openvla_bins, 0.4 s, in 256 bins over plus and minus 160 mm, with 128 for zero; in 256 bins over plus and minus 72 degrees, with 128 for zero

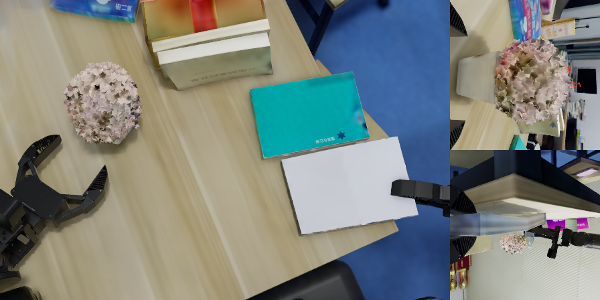R 298 68 881, -99 -16 3, 0 -22 -97, 19. L -235 -4 870, 52 -74 42, 84 53 -11, 93. Camera 901, 0 -20 -98

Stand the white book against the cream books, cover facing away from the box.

120 108 88 93 129 136 0 128 128 128 128 128 128 253
